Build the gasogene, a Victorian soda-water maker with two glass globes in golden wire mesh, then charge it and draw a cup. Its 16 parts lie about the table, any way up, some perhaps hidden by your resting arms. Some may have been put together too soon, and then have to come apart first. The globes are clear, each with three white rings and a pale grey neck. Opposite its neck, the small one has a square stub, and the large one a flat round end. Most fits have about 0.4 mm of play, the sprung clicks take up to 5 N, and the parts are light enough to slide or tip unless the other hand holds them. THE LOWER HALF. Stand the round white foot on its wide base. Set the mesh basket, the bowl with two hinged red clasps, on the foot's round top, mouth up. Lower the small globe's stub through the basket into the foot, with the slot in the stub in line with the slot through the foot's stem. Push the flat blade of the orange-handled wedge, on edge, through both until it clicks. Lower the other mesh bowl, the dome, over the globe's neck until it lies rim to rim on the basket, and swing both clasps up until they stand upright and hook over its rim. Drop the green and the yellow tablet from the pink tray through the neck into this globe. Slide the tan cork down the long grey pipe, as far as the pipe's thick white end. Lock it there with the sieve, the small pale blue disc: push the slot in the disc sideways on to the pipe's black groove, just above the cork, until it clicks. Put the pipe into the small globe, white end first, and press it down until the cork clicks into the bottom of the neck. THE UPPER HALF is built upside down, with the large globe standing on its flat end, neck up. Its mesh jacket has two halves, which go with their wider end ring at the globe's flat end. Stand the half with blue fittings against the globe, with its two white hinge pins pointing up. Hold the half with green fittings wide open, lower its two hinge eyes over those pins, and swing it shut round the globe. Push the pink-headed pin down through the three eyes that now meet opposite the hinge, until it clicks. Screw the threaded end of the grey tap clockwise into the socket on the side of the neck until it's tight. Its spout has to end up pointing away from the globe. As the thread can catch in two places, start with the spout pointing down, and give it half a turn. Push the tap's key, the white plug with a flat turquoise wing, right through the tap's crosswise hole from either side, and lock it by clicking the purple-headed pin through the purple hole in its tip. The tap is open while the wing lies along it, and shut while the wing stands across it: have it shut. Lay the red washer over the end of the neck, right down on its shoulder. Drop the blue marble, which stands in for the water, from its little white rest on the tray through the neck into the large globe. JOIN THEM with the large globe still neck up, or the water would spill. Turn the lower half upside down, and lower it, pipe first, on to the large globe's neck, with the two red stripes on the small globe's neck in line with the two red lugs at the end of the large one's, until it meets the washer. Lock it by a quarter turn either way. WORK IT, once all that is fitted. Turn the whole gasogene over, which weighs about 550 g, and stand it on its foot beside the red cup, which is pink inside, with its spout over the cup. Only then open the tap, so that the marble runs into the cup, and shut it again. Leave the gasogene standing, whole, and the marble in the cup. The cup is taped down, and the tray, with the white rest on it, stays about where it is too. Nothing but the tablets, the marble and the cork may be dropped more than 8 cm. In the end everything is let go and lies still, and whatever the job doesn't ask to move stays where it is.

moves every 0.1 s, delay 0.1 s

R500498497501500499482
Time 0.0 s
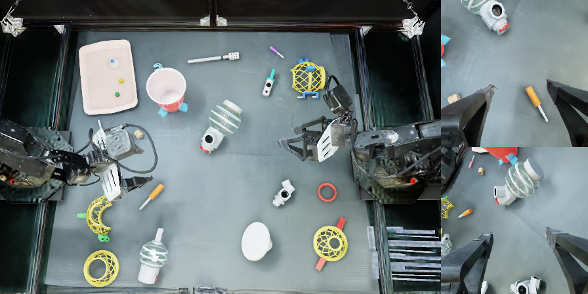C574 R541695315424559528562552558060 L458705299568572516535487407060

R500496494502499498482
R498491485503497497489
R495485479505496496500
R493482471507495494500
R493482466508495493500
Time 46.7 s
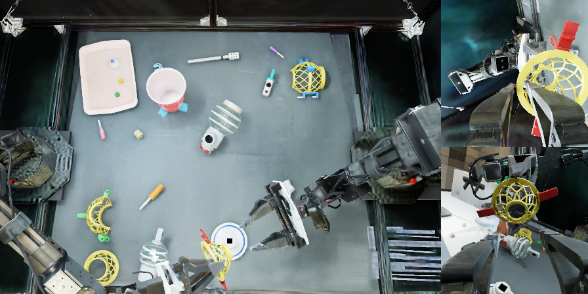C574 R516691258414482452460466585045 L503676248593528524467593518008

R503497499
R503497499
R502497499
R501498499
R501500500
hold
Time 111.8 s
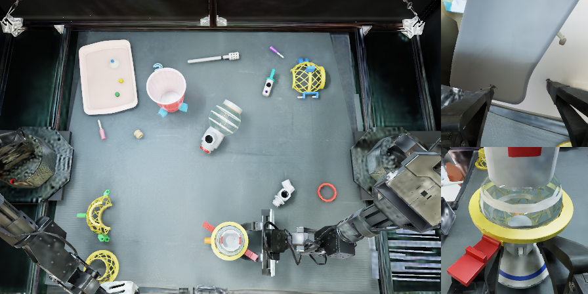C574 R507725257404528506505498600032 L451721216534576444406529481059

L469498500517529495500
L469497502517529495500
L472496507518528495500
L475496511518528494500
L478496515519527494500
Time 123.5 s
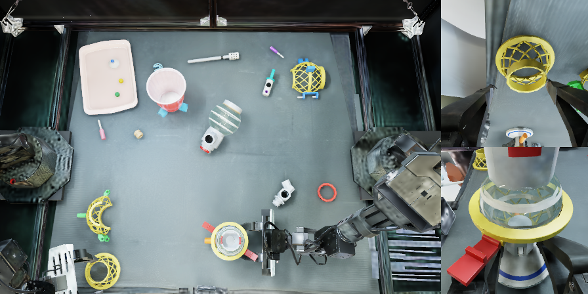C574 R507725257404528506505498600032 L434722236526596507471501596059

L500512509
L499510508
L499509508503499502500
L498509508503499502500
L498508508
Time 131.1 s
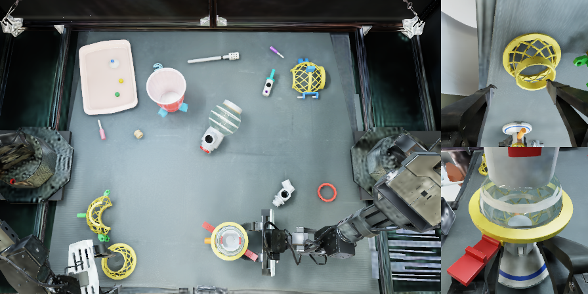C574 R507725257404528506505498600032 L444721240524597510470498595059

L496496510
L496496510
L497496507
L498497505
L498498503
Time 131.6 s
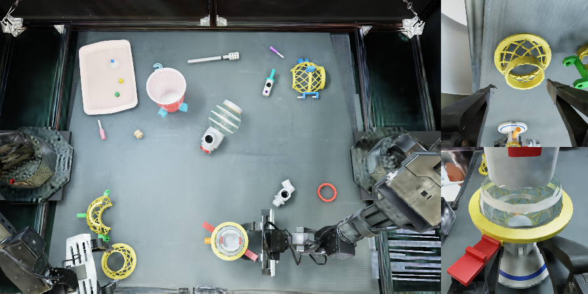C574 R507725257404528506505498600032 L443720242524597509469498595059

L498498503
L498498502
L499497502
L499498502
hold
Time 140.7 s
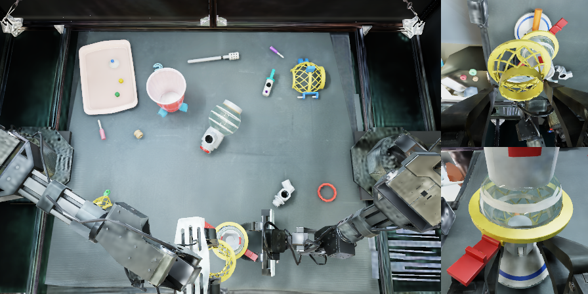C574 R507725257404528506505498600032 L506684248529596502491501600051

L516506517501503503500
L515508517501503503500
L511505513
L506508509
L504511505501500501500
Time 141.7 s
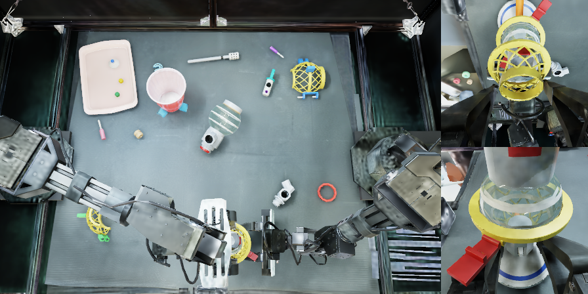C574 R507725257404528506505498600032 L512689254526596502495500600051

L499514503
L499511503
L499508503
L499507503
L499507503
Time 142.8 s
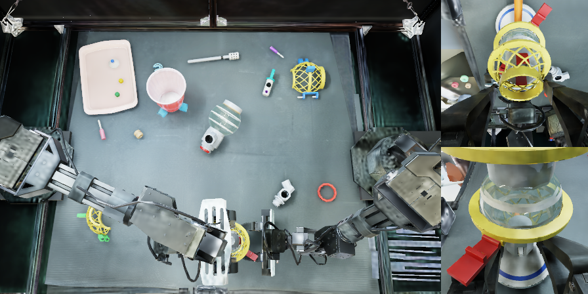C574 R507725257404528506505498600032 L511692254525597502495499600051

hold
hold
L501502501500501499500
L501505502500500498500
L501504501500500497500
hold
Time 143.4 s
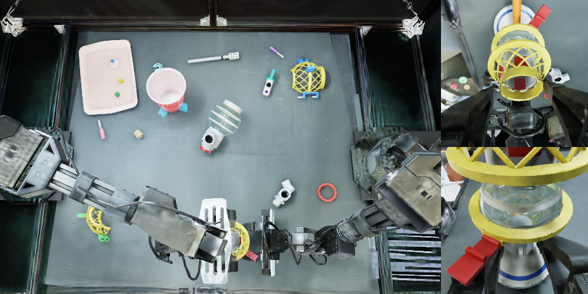C574 R507725257404528506505498600032 L512696255526597503495498600051

L500495500
L500492500
L499491499
L499492499
L500495499
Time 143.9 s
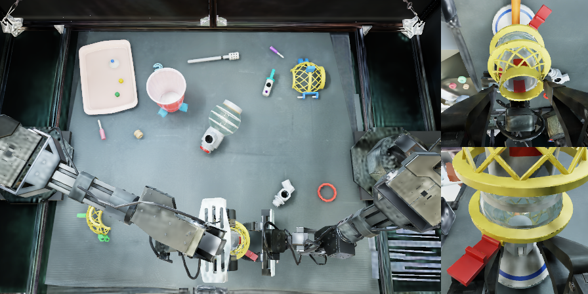C574 R507725257404528506505498600032 L512695255527596503495498600051

L500497499
hold
hold
hold
hold
hold
hold
hold
hold
hold
hold
hold
hold
hold
hold
hold
L500500499
L500501499
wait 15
L499501499
hold
L499502499
L499503499
L499505499
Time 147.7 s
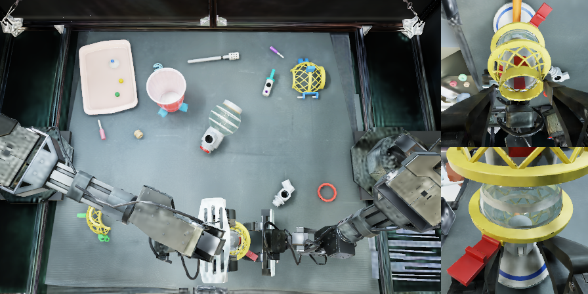C574 R507725257404528506505498600032 L512694255528596502494499600051

L499504499
L499506500
L500507500
L499507500
L499507500
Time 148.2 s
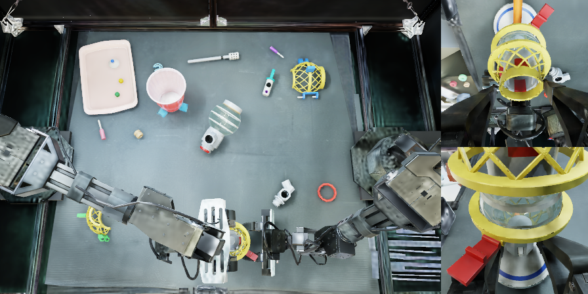C574 R507725257404528506505498600032 L512696255528596502494499600051

L499506500
L499504500
L499504500
L500503500
L499503500
L499503500
L500503500
L500503500
L500502500
L500502500
L500502500
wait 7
L500501500
L500503500
L499506500
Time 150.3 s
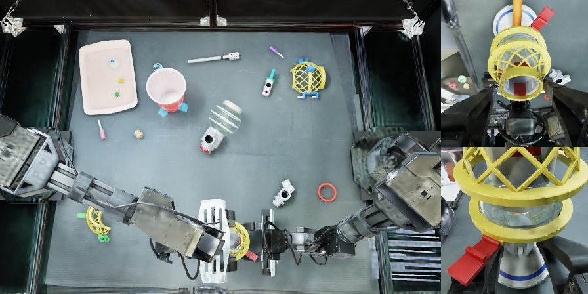C574 R507725257404528506505498600032 L512697255528596503495499600051

L499509500
L499511500
L499511500
L499509500
L499509500
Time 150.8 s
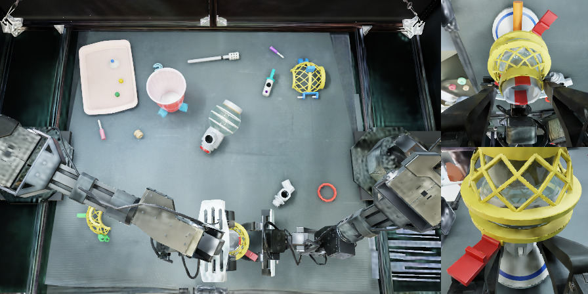C574 R507725257404528506505498600032 L512701255528596502495499600051

L499509500
L499507500
L499506500
L500504500
L499504500
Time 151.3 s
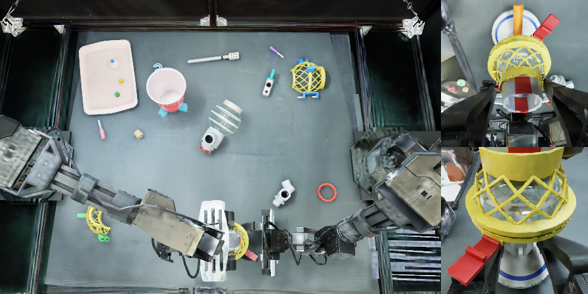C574 R507725257404528506505498600032 L512703255528596502495499600051

L499502500
hold
hold
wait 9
L500500501500500500514
L500500501500500500509
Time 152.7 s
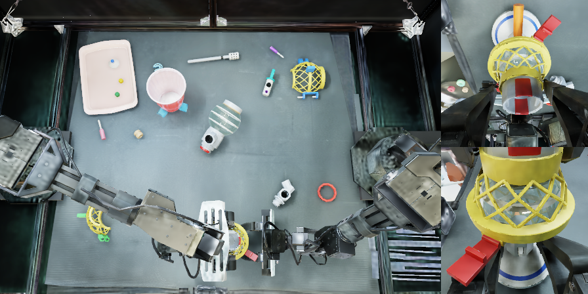C574 R507725257404528506505498600032 L512704255528596503495499600053

L500501501500500500506
L501500500
L500496500
L499492500
L496481500
L494469500
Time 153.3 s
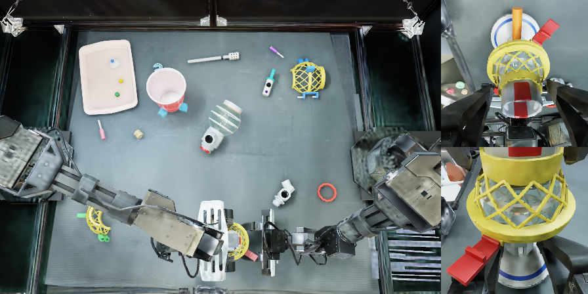C574 R507725257404528506505498600032 L510704255526597504494498600059

L493461498
L494458497498500497500
L498468497498500497500
L500477497498500497500
L502483497498501497500
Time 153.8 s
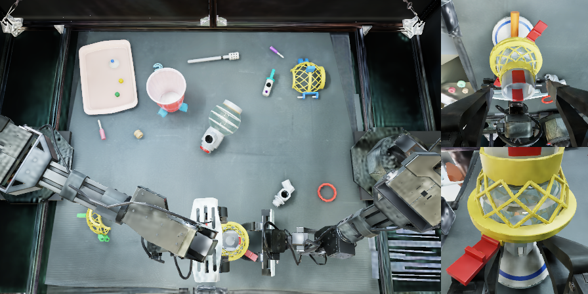C574 R507725257404528506505498600032 L507696256525597504494497600059

L502485497499501496500
L503485498499501496500
L502485497498500497500
L502489498
L502494499
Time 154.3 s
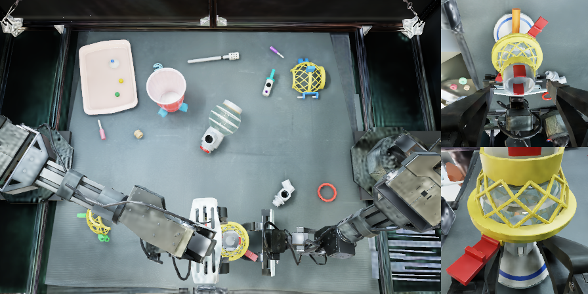C574 R507725257404528506505498600032 L508693255527596503494499600059

L501496500
hold
hold
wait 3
R500500501500500500514
R500501500500500500513
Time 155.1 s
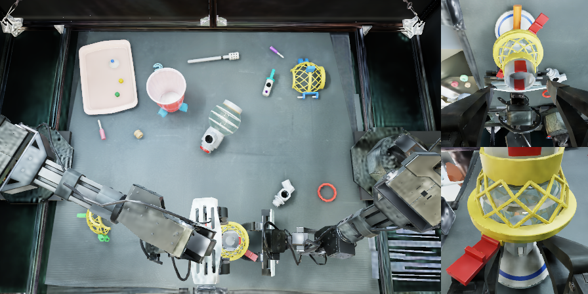C574 R507725257404528505505498600032 L508692255527596502494499600059

R500501500500500500511
hold
R504501500
R508500500
R516498500
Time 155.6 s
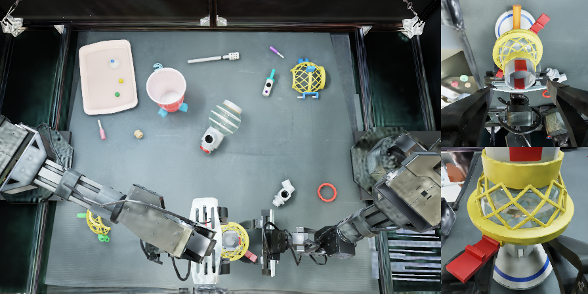C574 R507725257404527506505498600043 L508692255527596502494499600059

R520496499
R520494499
R516495500
R513496501
R512497501
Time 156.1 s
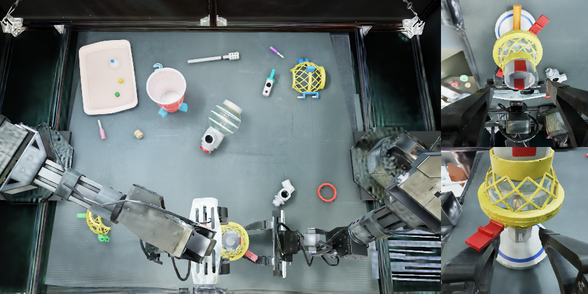C574 R514723256404527505505498600043 L508692255527596502494499600059

R511497501
R511497501
R511498501
R510498501
R507499501
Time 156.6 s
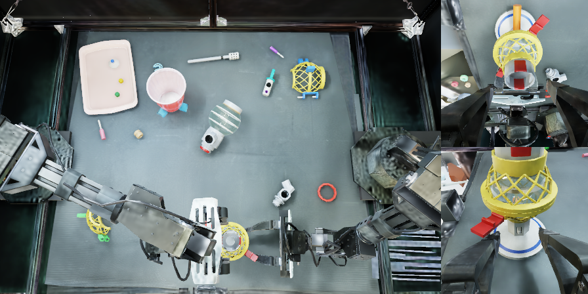C574 R518722256404527505505498600043 L508692255527596502494499600059

R505499501
R503500502
R503500501
R503500501
R503500501
R502501500
hold
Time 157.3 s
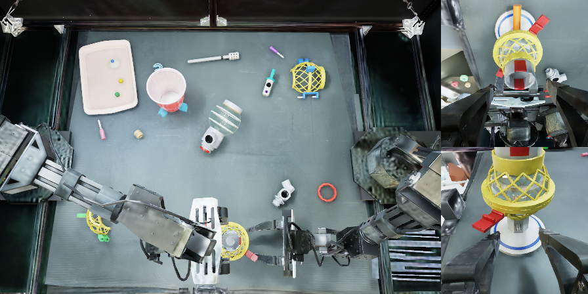C574 R519722256404527505505498600043 L508692255527596502494499600059

hold
hold
R505499500 L505496501498497497460
R510497500 L510493501496494494460
R520491498 L521483503491486488460
R527486497499499501500 L530478506486480484473
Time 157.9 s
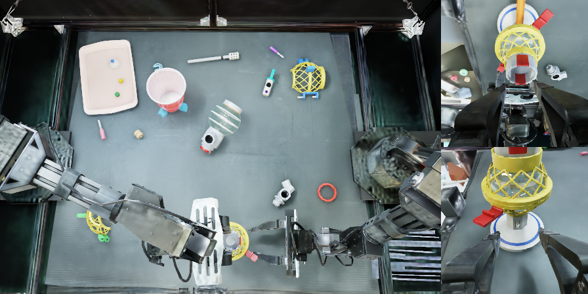C574 R522721257404528506506499600043 L511689254534594500487505599013

R519489498 L535475512482476481488
R508495500 L536474515480474480500
R501499503 L532475517477473480500
R499501503 L527478517475474481500
R499501503 L521483519472475483500
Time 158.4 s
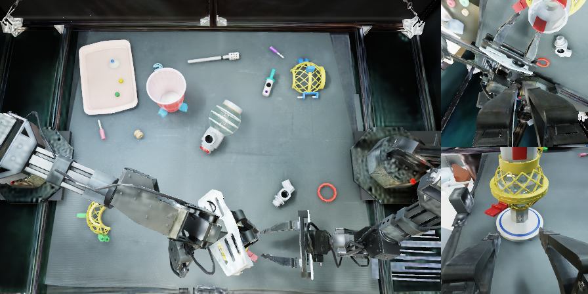C574 R528718255404527504504500600043 L524677260560580492459539582000

R499501502 L517488521470476484500
R507485501497499501500 L510495521467478487500
R514470500494497503500 L504499519466480488500
R517452497490495504460 L496504518464482491500
R516445495488493504460 L491508515463484492500
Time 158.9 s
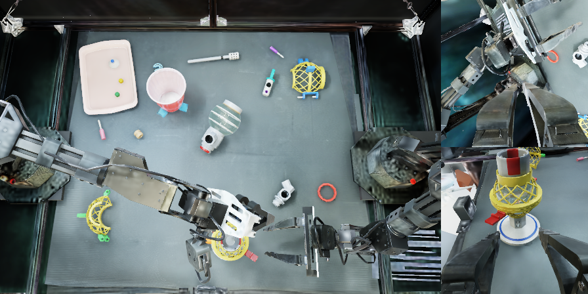C574 R531709256403524500502507600030 L528673269581556483450582528000

R512438496485492505471 L485512513461487495500
R508434496484491506491 L481515511461490496500
R503430495482490507500 L477518510462492500500
R499427496481489507500 L475521509462493502500
R492425497481489507500 L472526506466496505500
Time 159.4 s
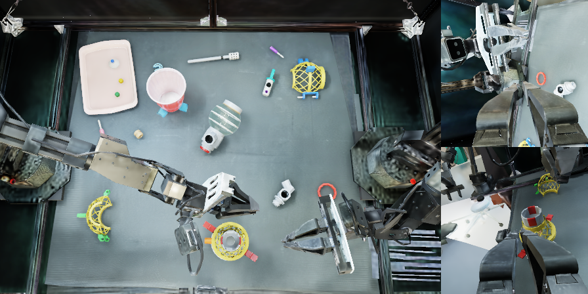C574 R534679256402512482487533593000 L519679274588536470455583467000

R488423496480489508500 L470529503468497506500
R482421493479489509500 L470533503471497508500
R478421493479489509500 L469535503472498510500
R470423493480489510500 L470537502474498512500
R464425494480489510500 L471538502476498512500
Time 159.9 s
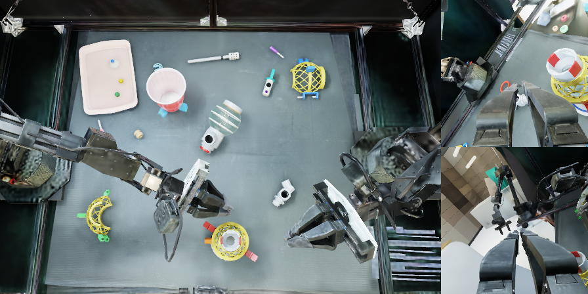C574 R529650256406494467470559575000 L508691273587529460450558435000

R458438492483489508500 L471540501478499513500
R455451489486489506500 L472544501479499515500
R462480480493490500500 L472548502481498516500
R470505473499490493500 L472548502482498517500
R482531463504489486500 L473547502483498517500
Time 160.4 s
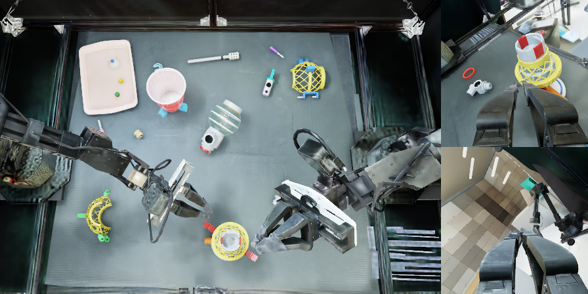C574 R513631252412480457457574551000 L497704272583528452445524420000

R488545459508489481500 L474546502485498517500
R495556458510490478500 L479538502489498513500
R499561457511491477500 L482532502492499511500
R503565461513493476500 L488523503495499508500
R506568464514494476500 L492518504498499506500
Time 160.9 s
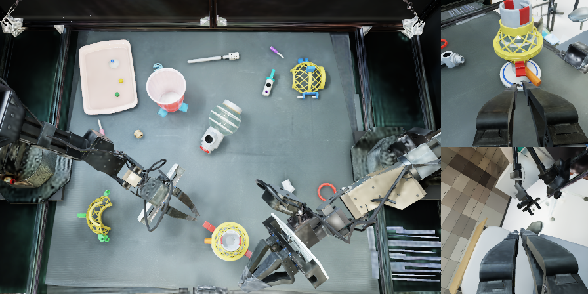C574 R511654236418513444475580555000 L489715271579531447444500417000

R517594468521498468500 L493515503499499504500
R524614472528500462500 L493515503500499504500
R519585481522502473500 L494514503500499504500
R515563492522503483500 L494514503500499504500
R512555500523504487500 L495510502
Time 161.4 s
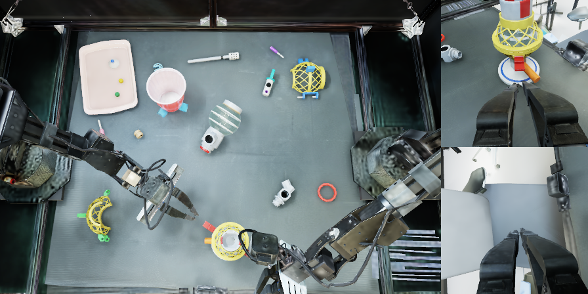C574 R520696226440567457512562578000 L488718271578533447445498417000

R513553507524507488500 L497506502
R515551511526509490500 L499503502
R513545517528511495500
R511540522530513499500
R508528524531514505500
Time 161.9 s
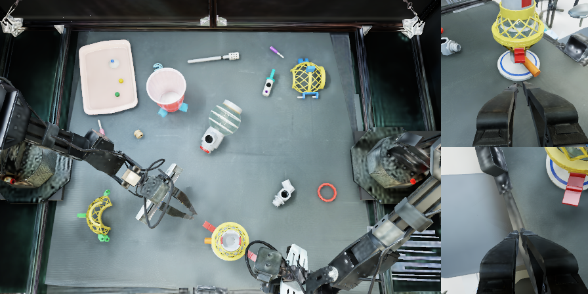C574 R527718232448585492532528591000 L487719272578534448446497416000

R505518525532514511500
R501503520530513518500
R499493516529512524500
R498482507524509528500
R499476501521507531500
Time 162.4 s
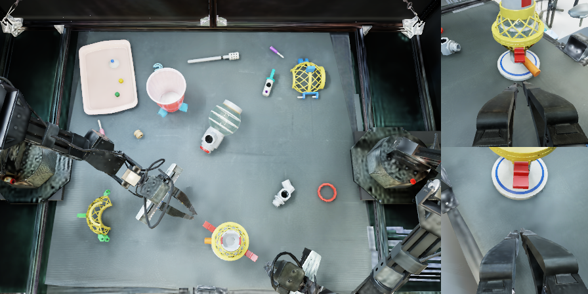C574 R531725243436566540551497586000 L487720272578534448445497416000

R499477497515504526500
R500480494511502520500
R498486494505501512500
R497491495502500507500
R498493496500500504500
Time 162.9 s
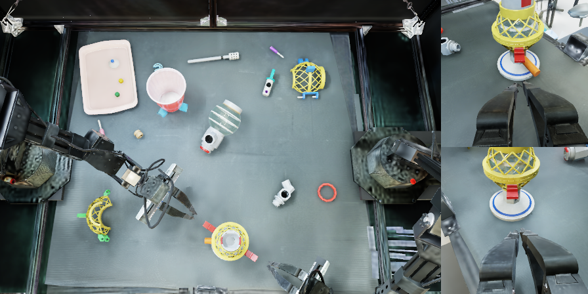C574 R532720243424538553556496582000 L487720272578534448445497416000

R498495496
R498495496
R498495496
R499496497
R500498498
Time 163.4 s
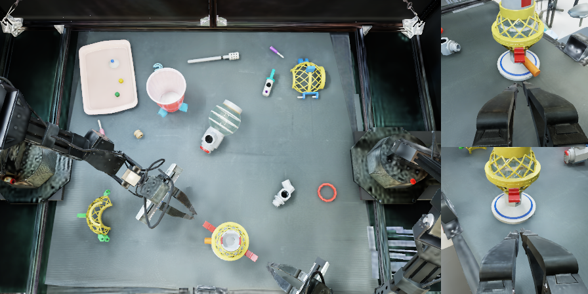C574 R531718243424536554557498582000 L487720272578534448445497416000

R500499498
hold
hold
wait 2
R497500502 L502501498
R494500503 L505502496
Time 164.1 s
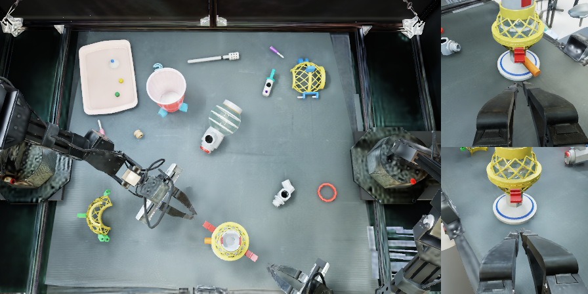C574 R531718242423536553556498583000 L487720272578534448446496416000

R488501507 L511503491500502500500
R482501512500501500500 L517503487
R481500514 L517501485
R482498514501502499500 L515498485
R488494510 L510493489
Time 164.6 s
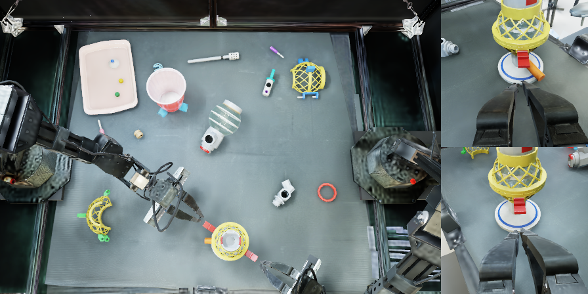C574 R525718245423535553557498582000 L492722269578534447445496416000

R493490506 L507488492
R495485503 L505485493
R495482503 L506480493500502497500
R493482504 L507478491500502497500
R491483506 L509478491500502497500
